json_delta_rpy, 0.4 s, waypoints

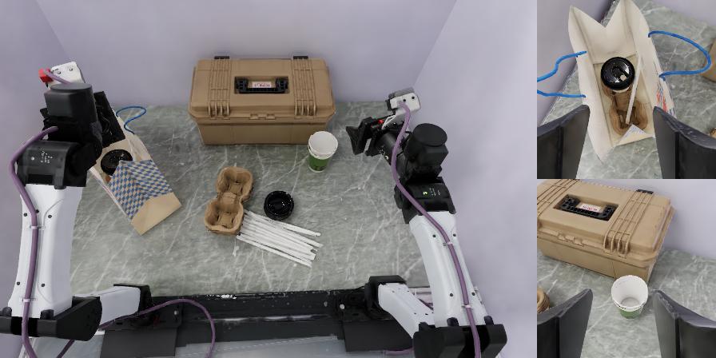R 340 -247 354, 94 33 -10, 34 -94 0, 57. L 306 341 392, 80 37 -47, 42 -91 -1, 59. Camera -163 -3 953, 52 -3 -86, -4 -100 1

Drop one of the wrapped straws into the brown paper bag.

{"right": {"position": {"x": 0.0, "y": 0.0, "z": 0.1}, "rotation": {"roll": 0.0, "pitch": -0.1, "yaw": 0.0}, "grip": 0.66}, "left": {"position": {"x": -2.9, "y": -2.0, "z": -2.8}, "rotation": {"roll": -0.2, "pitch": 0.4, "yaw": 0.1}, "grip": 0.68}}
